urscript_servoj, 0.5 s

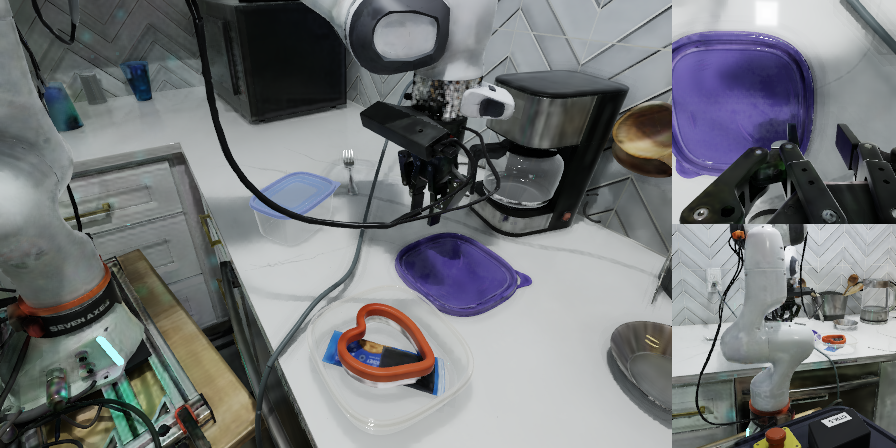R joints -24 8 -11 -114 4 123 -25, 481 -326 71, -1 1 -100, 21 98 0, 37. Camera 39 -600 398, 55 61 -57, 74 -67 -2
servoj([-0.4114, 0.1421, -0.1948, -1.9968, 0.0671, 2.1474, -0.4381])
rq_move(146)

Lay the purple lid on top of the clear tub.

servoj([-0.4080, 0.1698, -0.1903, -2.0039, 0.0760, 2.1908, -0.4284])
rq_move(145)
